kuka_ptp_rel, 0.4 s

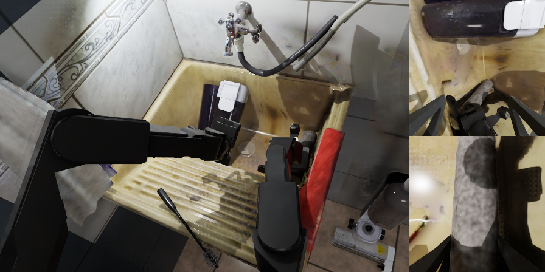R joints -73 -4 98 -14 -83 -16 61, 677 -119 113, 25 -19 -95, 10 -97 22, 47. L joints -67 -178 30 76 -104 4 30, 614 69 265, 62 3 -79, 79 -8 61, 79. Camera 211 -217 986, 44 41 -80, 43 -88 -21

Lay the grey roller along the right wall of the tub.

R: PTP_REL {A1 0.17, A2 0.01, A3 0.09, A4 -0.81, A5 0.07, A6 -1.24, A7 -0.37}
R: GRIP(2.3)
L: GRIP(79.9)
